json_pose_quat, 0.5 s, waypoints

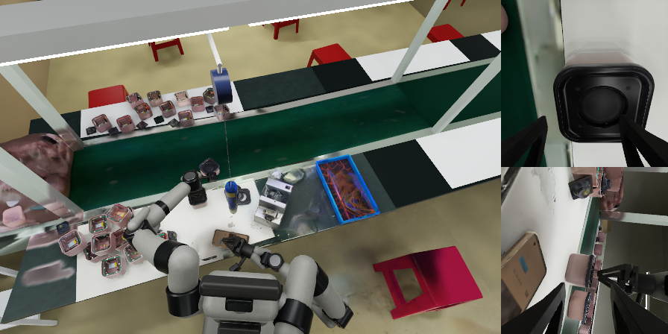R 254 99 92, 33 93 -18, 0 19 98, 39. L 489 274 94, 2 2 -100, -93 -37 -2, 61. Camera -82 -20 1304, 51 3 -86, 8 -100 2
{"right": {"position": [0.254, 0.099, 0.092], "rotation": [0.129, 0.108, 0.762, 0.626], "gripper": 0.039}, "left": {"position": [0.489, 0.274, 0.094], "rotation": [0.011, -0.827, 0.562, -0.003], "gripper": 0.061}}

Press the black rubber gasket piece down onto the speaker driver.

{"right": {"position": [0.254, 0.098, 0.092], "gripper": 0.040}, "left": {"position": [0.475, 0.267, 0.078], "rotation": [0.007, -0.827, 0.562, 0.000], "gripper": 0.062}}
